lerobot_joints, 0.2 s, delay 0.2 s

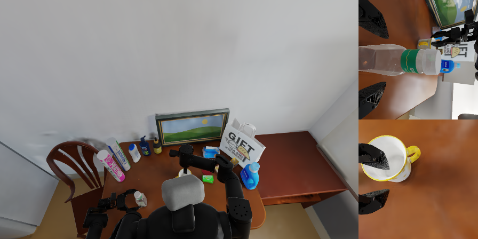R joints -68 -14 82 -83 5 82 77, 449 -54 72, -13 4 -99, 96 -26 -13, 43. L joints 30 45 13 -90 27 -23 -81, 252 285 93, 15 -92 -35, -99 -16 0, 91. Camera -98 2 1296, 67 -3 -74, -7 -100 -3
{"right_j1.pos": -68.2, "right_j2.pos": -13.9, "right_j3.pos": 81.7, "right_j4.pos": -83.1, "right_j5.pos": 4.9, "right_j6.pos": 82.2, "right_j7.pos": 77.1, "right_grip.pos": 47, "left_j1.pos": 30.5, "left_j2.pos": 45.0, "left_j3.pos": 13.4, "left_j4.pos": -90.1, "left_j5.pos": 26.9, "left_j6.pos": -22.8, "left_j7.pos": -80.6, "left_grip.pos": 99}

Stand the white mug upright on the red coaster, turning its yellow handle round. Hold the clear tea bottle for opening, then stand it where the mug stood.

{"right_j1.pos": -67.9, "right_j2.pos": -13.7, "right_j3.pos": 81.6, "right_j4.pos": -82.7, "right_j5.pos": 5.1, "right_j6.pos": 82.1, "right_j7.pos": 76.9, "right_grip.pos": 0, "left_j1.pos": 30.1, "left_j2.pos": 44.7, "left_j3.pos": 12.9, "left_j4.pos": -90.2, "left_j5.pos": 26.8, "left_j6.pos": -22.7, "left_j7.pos": -80.5, "left_grip.pos": 31}
